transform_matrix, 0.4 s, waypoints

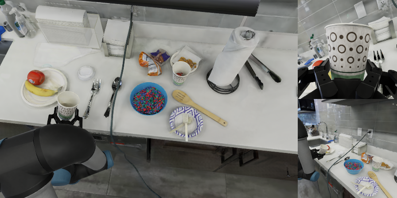R 528 275 108, 99 9 -4, 7 -92 -40, 68. Camera 142 -74 950, 46 0 -89, 0 -100 0
matrix: 0.077 0.066 0.995 0.528 -0.393 -0.915 0.092 0.275 0.916 -0.398 -0.044 0.108; gripper: 0.068

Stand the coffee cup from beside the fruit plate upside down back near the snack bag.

matrix: 0.313 -0.169 0.934 0.523 -0.786 -0.599 0.155 0.249 0.534 -0.783 -0.321 0.157
